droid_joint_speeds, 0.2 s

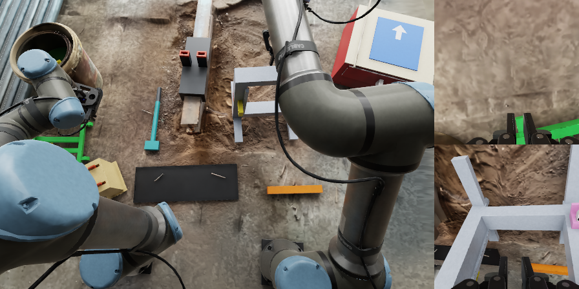R joints -79 -137 -43 -127 107 6, 630 -183 193, -60 17 -78, -6 -98 -16, 17. L joints -53 -100 -120 -47 97 -228, 448 463 77, -5 12 -99, -100 8 6, 12. Camera 159 -57 831, 27 6 -96, 8 -100 -4

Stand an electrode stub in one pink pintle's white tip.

[0.38, 0.71, -0.94, 1.00, 0.16, -0.12, 0.81, -0.52, -0.18, 0.16, -0.09, -0.08, -0.14, 0.86]
